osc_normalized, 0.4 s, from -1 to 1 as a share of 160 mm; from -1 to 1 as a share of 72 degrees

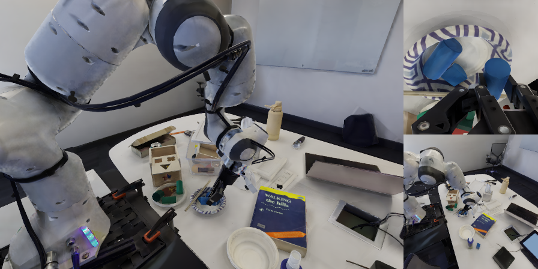R 410 -78 67, -41 29 -86, -79 -58 19, 29. Camera -11 -470 647, 62 64 -45, 71 -71 -2

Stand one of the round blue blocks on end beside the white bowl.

[-0.189, -0.174, 0.124, -0.379, 0.196, -0.329, 1.00]
